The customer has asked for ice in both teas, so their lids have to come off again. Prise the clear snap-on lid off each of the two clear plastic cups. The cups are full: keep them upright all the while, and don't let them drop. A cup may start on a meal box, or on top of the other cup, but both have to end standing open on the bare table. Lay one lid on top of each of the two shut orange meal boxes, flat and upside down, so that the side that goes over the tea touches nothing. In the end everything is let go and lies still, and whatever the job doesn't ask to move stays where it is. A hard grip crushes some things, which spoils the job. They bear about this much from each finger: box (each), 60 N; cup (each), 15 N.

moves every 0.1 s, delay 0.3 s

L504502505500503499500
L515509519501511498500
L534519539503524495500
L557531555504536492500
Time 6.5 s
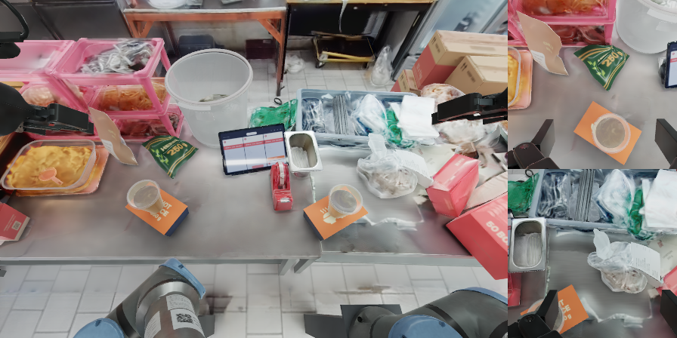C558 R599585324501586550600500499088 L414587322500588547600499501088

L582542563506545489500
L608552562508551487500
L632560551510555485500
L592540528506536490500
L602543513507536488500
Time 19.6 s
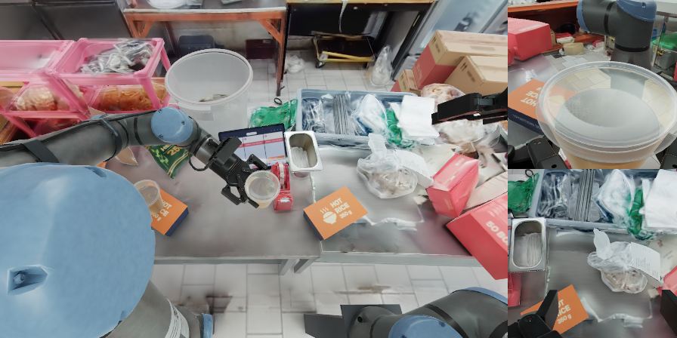C558 R599585324501586550600500499088 L511646312578534448445500417075

L484501500
L484501499499502500500
L485501499
L485501500499502500500
L485501500500502500500
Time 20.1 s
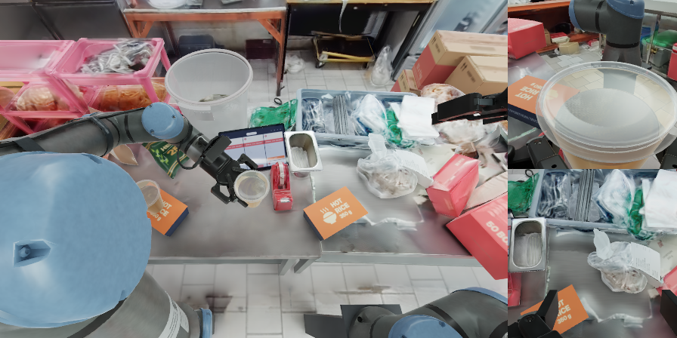C558 R599585324501586550600500499088 L504646312577534446442501418075

L484501500500503500500
L484501499
L484501500499502500500
L485502500
L485503500499502500500
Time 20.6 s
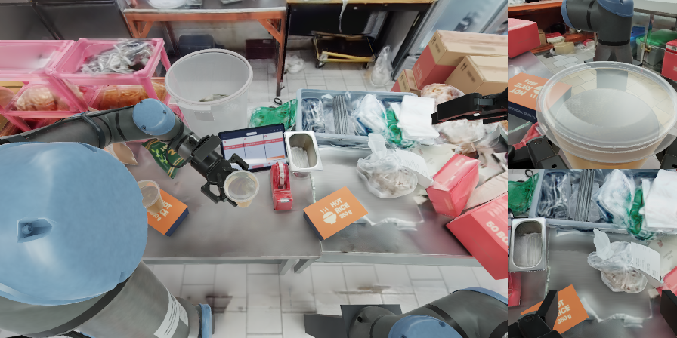C558 R599585324501586550600500499088 L497646312575534443440501420075

L485505500500502500500
L487508499
L489511499499502500500
L493514499
L495515500
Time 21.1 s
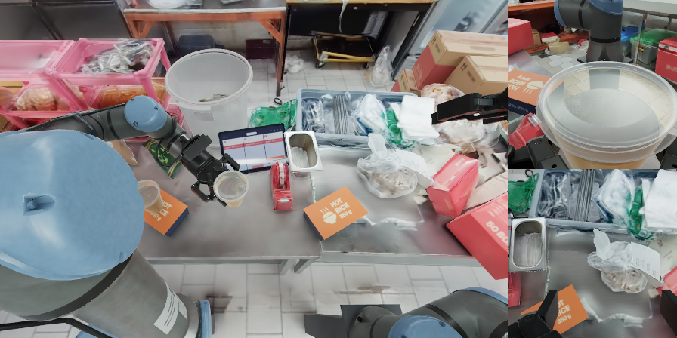C558 R599585324501586550600500499088 L490647312574534442438501422075

L497511500
L498510499
L499510498
L500511498
L500510498
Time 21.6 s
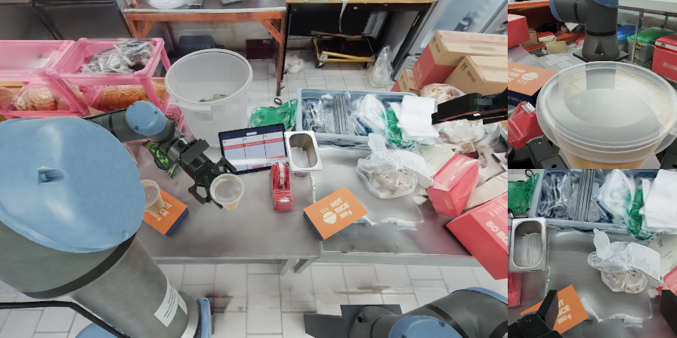C558 R599585324501586550600500499088 L488652312573534441437501422075

L500509499
L500509499
L500508499
L500508498
L500507498
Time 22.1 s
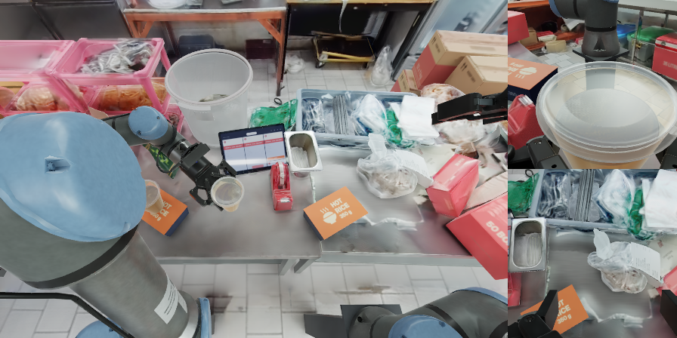C558 R599585324501586550600500499088 L488656312573534441437501422075

L500507499
L500506499
L500506499
L500505498
L500505498
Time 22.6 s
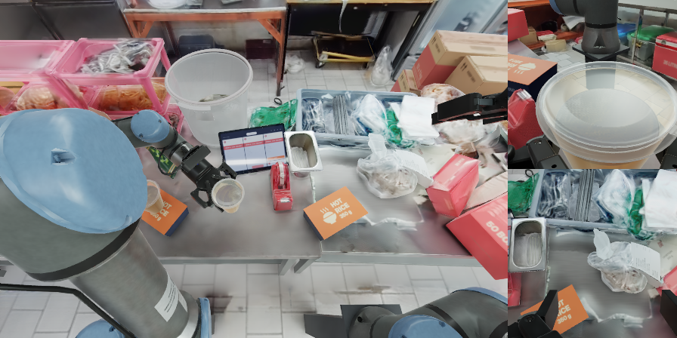C558 R599585324501586550600500499088 L488659312573534441437501422075

L500504498
L500504499
L500504499
L500504499
L500504499
